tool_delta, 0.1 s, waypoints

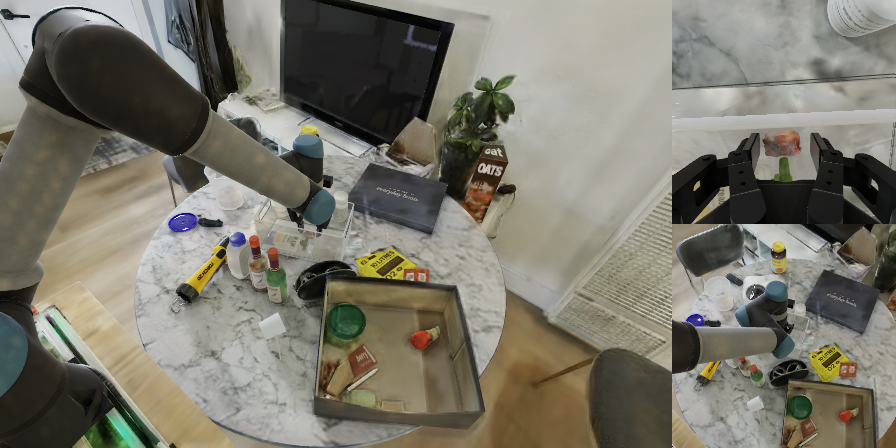R -51 696 716, 0 100 -1, 96 0 -28, 46. Camera 729, 3 68 73, 100 -4 0

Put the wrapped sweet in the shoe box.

R501499507500500500501
